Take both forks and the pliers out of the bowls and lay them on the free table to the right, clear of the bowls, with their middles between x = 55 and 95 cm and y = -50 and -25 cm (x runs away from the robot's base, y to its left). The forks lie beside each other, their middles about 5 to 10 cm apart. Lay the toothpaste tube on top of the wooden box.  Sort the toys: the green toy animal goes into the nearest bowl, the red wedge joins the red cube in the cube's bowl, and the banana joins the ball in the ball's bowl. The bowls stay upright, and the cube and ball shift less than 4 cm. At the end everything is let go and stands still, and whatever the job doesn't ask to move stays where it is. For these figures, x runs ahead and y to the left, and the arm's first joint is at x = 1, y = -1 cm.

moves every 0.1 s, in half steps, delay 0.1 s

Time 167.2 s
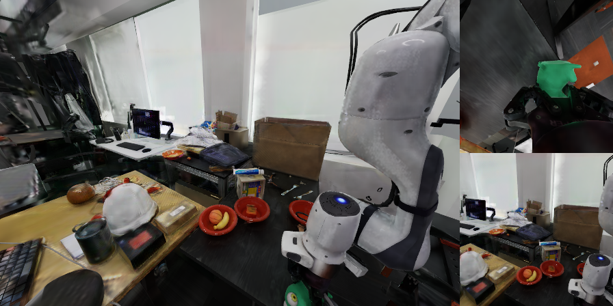C521 R552641308499600500535500406057e578475303

R502500496499500499460
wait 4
R503494497
R503486500
R508472509
R513456518
R519450531
R526444538
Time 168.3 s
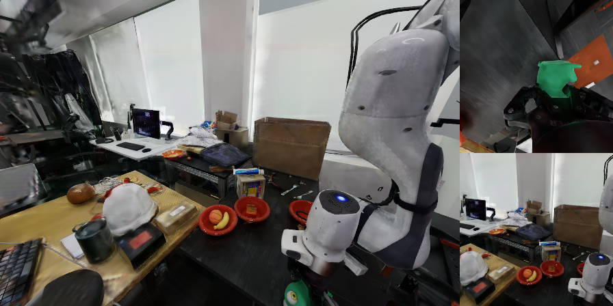C521 R552640309499600500534500406057e579474304

R527452530499496496490
R520460517499494496490
R515468505499492496490
R511474498500492497490
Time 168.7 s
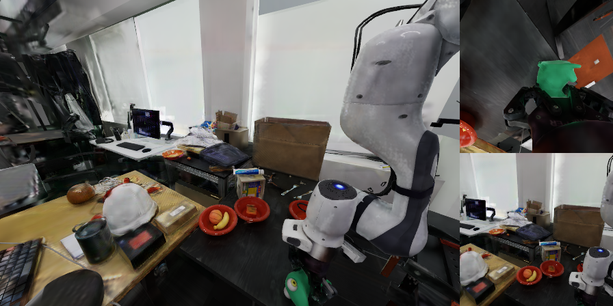C521 R554636314499600500532500405057e583471309

R510476496500492497490
R511478498500492497490
R508480501500494497490
R505482503
